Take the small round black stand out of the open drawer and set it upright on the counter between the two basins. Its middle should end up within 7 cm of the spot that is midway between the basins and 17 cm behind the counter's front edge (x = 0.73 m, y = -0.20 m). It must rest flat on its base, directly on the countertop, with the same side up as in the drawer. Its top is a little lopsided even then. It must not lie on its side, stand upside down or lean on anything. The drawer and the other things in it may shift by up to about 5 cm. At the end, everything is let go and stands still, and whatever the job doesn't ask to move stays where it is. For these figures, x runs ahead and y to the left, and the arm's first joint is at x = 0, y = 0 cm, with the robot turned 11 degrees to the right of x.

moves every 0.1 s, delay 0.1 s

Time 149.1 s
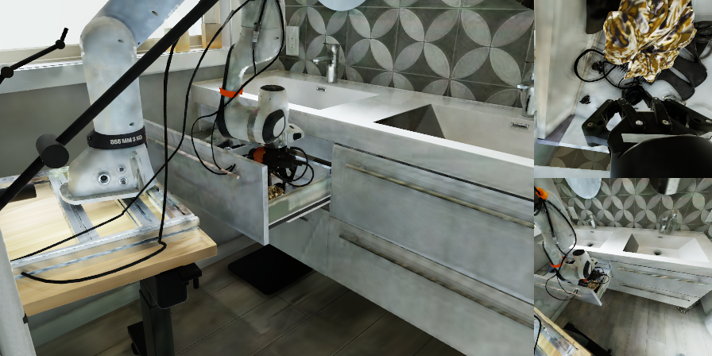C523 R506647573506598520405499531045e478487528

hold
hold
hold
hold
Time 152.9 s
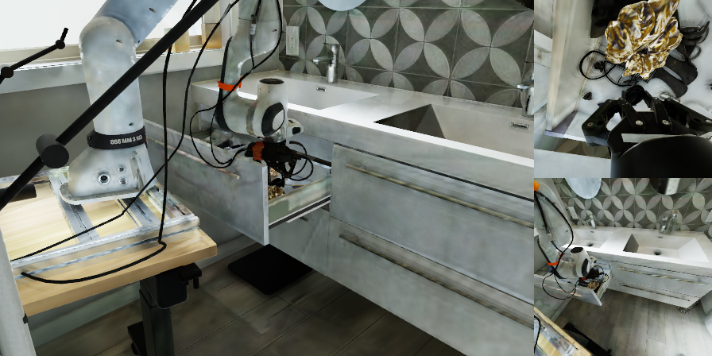C523 R505643573506598519405499531045e476483526

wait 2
R499490498
R498480497
R497462496
R495446494500502500490
R494429488499503500490
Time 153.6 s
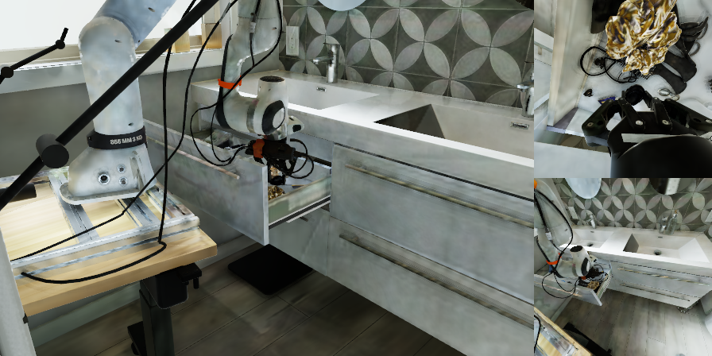C523 R506639574506598521405499532045e475480523

R493417484498504500490
R493411480497505499490
R494409477496506499490
R496416477496506499490
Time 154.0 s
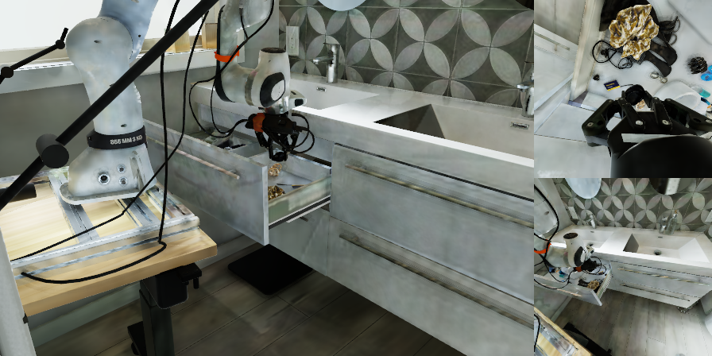C523 R508614576507597523407498537045e464465508

R494439477495504500490
R496447478495504499490
R496462480495503499490
R503458484496504499490
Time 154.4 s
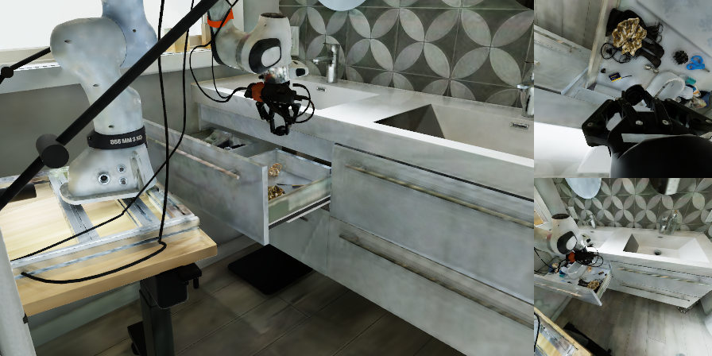C523 R508598574507597523408497540045e451455499

R505466485495504499490
R510462486495505499490
R510467487495505499490
R522457491495506498490
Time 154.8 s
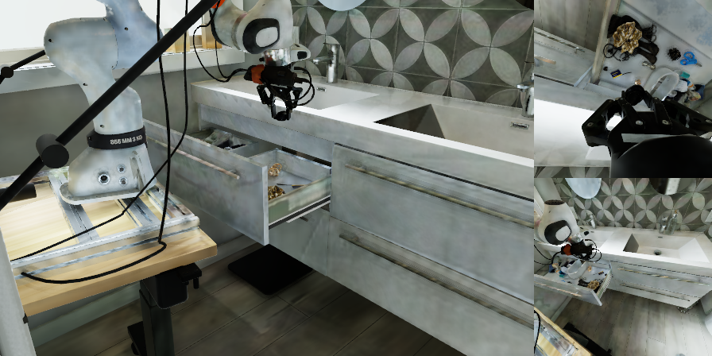C523 R509586573507597522410497543045e441450497

R533448494496507498490
R548443500497509499490
R557442505497511499490
R559453509498511500490
